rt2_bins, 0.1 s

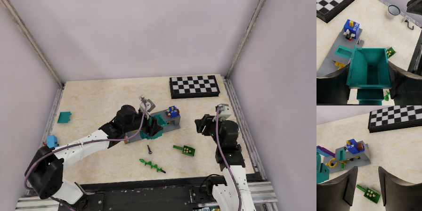R 282 -272 229, 94 20 -29, 10 -95 -30, 46. L 296 -62 209, 41 -84 -36, -83 -51 22, 66. Camera -131 -43 983, 56 -3 -83, -6 -100 0

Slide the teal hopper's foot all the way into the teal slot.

0 128 128 128 128 128 128 123 130 126 122 124 121 121 185
